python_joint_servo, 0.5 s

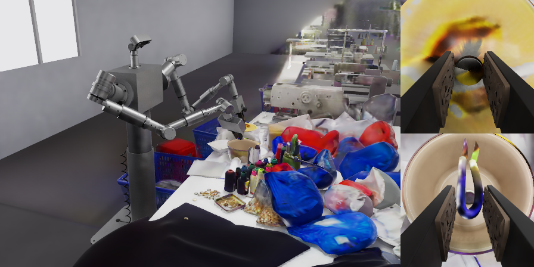R joints 163 -122 -92 -46 23 70 -21, 482 237 156, 23 54 -81, 92 -38 1, 22. L joints 68 102 -102 -114 -8 112 -11, 446 490 166, 34 0 -94, 1 -100 0, 23. Camera 933 -1678 887, -32 88 -34, 94 34 0
right.servo_j([2.841, -2.130, -1.610, -0.797, 0.404, 1.220, -0.371])
right.gripper.move(0.022)
left.servo_j([1.191, 1.772, -1.787, -1.994, -0.133, 1.947, -0.187])
left.gripper.move(0.023)

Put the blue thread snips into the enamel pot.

right.servo_j([2.889, -2.214, -1.406, -0.680, 0.276, 1.183, -0.501])
right.gripper.move(0.000)
left.gripper.move(0.000)
